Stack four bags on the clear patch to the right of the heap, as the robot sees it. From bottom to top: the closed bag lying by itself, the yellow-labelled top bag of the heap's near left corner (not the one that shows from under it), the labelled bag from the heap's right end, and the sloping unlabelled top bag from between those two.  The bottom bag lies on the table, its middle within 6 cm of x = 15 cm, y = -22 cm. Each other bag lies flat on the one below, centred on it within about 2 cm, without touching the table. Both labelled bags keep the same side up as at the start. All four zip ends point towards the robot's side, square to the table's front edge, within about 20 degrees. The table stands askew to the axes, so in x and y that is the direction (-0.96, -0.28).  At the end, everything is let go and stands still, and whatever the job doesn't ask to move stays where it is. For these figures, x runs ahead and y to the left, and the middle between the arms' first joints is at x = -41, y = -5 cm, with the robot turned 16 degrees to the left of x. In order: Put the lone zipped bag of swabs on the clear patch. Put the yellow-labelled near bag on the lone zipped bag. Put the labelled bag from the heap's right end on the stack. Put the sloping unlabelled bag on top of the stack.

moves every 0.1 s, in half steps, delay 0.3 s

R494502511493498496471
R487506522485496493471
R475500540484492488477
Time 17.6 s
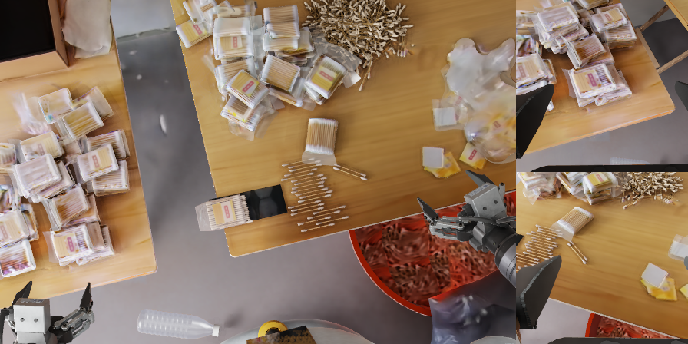C575 R576771321460556572587500549099e607728176 L415777280503557582600499497098e447727137

R470502545480492487493e679410636
R463506545478492487500e711336684
R464526533471492481500e676324717
R464530533473496482500e608366716
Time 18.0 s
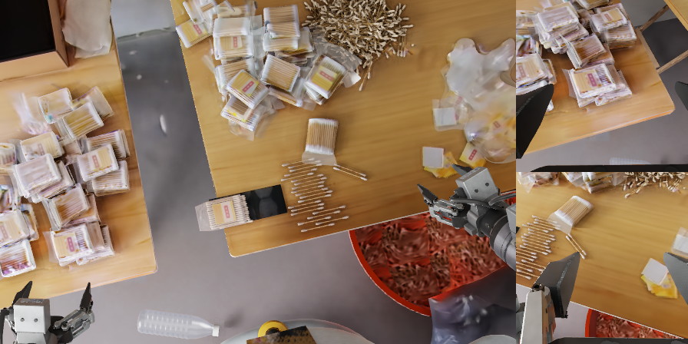C575 R574772327462565565587501550071e619727189 L415777280503557582600499497098e447727137

R468522536479498483500
R466522535481504486500
R463520539481506486500e496394694
R461522537482510488500e467362704
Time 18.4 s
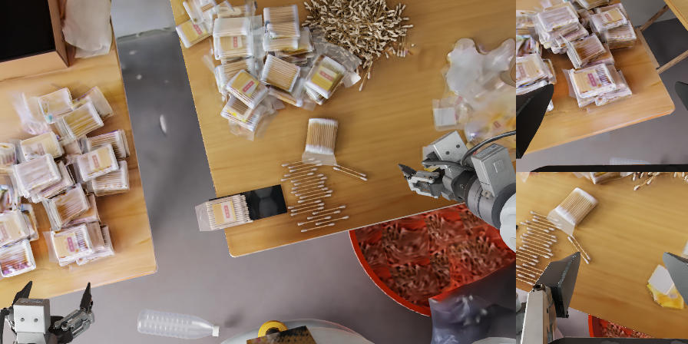C575 R567775335467579552586501551070e648699227 L415777280503557582600499497098e447727137

R459526536484514488500
R458530532486518489500
R452532532488522491500
R445534529491528494500
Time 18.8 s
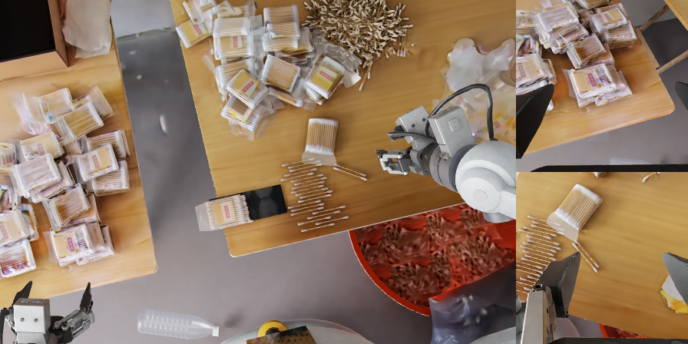C575 R558779342476587543589502545070e646679265 L415777280503557582600499497098e447727137

R441532528495532497500
R438534519498534498500
R439534517500538500500
R441532508502536500500
